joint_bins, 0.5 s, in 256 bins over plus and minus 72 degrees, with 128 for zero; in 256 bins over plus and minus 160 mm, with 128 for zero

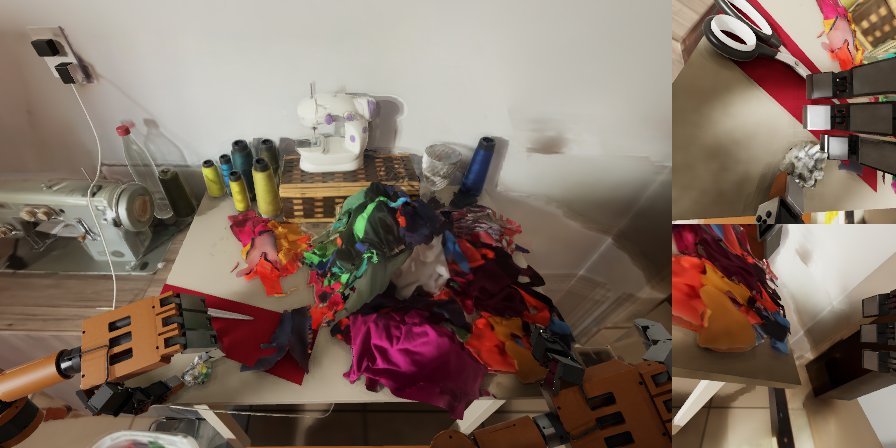R joints 93 -90 -129 -85 -109 117 122, 349 -430 101, 77 1 -64, 31 87 38, 114, tips -129 -30 147, -227 -163 111, -203 -195 108, -175 -220 96. L joints -65 -48 -95 98 -144 -71 -57, 338 301 25, 10 2 -100, 92 -39 8, 34, tips -131 63 127, -144 114 118, -104 127 124, -80 151 113. Torso joints 599. Base. Camera 83 0 679, 71 0 -70, 0 -100 -1

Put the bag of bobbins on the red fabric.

128 128 128 128 128 128 128 255 128 128 128 128 128 128 128 128 128 128 128 128 129 126 125 128 129 125 127 133 127 123 132 116 140 136 105 151 130 107 151 130 128 128 128 128
